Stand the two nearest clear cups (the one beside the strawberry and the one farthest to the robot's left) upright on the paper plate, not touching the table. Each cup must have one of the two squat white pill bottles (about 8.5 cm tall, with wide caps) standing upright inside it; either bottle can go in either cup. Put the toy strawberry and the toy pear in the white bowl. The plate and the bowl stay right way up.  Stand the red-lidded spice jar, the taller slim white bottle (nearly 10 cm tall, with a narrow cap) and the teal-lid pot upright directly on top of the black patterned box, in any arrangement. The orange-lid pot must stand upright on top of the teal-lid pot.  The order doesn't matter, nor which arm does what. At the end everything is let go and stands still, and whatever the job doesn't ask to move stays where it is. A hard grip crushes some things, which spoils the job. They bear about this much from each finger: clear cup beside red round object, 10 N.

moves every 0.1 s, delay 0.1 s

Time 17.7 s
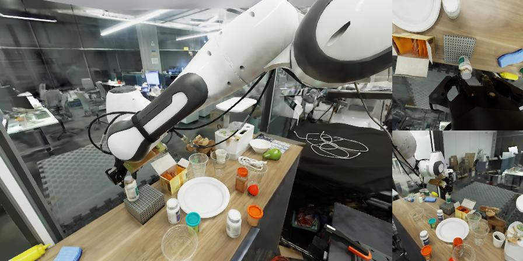C524 R432601366478597512448499415048e550499315

R507476500
R515469497501502500500
R524462494501504499500
R539468489500508498525
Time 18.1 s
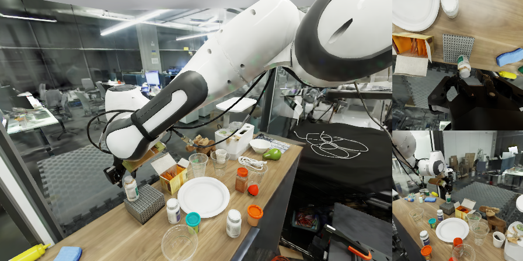C524 R431598366477596512447498415048e551497315

R551476484499512497525
R559487481499516497523
R562495481499519497514
R563500483500521497505
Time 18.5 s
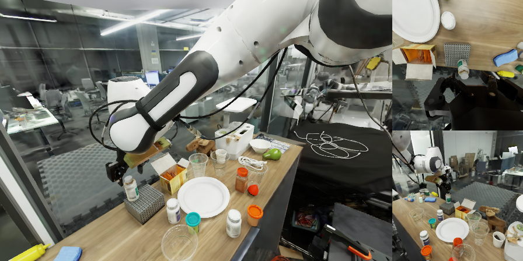C524 R438595362480597511440497420071e554489313

R563502484500522498500
R562503484500523498500
R561503484500524498500
R560503484500525499500
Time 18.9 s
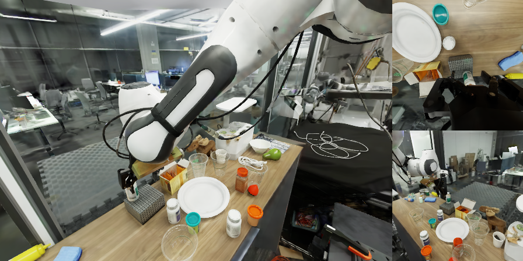C524 R453600356486598512425497434073e558481309

R559502484500525499500
R559503484500525499500
R558503484499525499500
R557504485499525499500
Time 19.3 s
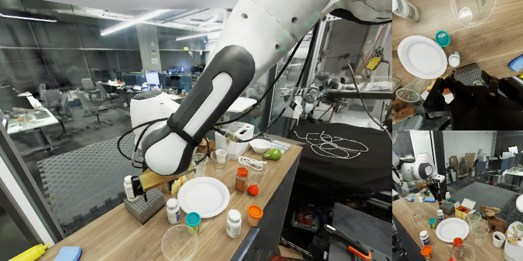C524 R465605351492599512412498452073e561476306

R557505485499525500500
R556506486500524500500
R554507486500523500500
R543501490501517500500
